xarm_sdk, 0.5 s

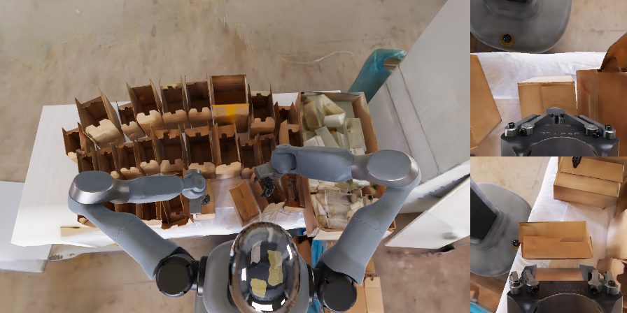R 364 -25 242, -11 23 -97, 90 44 0, 67. L 301 229 137, 0 0 -100, -12 99 0, 0. Camera 4 54 1440, 39 3 -92, 7 -100 0
right.set_servo_cartesian([364.0, -25.0, 241.8, 179.7, -15.0, 116.3])
right.set_gripper_position(553)
left.set_servo_cartesian([300.5, 228.6, 137.1, -179.9, -0.2, -173.0])
left.set_gripper_position(0)

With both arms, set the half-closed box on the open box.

right.set_servo_cartesian([363.9, -25.0, 241.7, 179.8, -15.1, 116.3])
right.set_gripper_position(541)
left.set_servo_cartesian([303.5, 197.3, 177.2, -177.4, -1.9, -158.9])
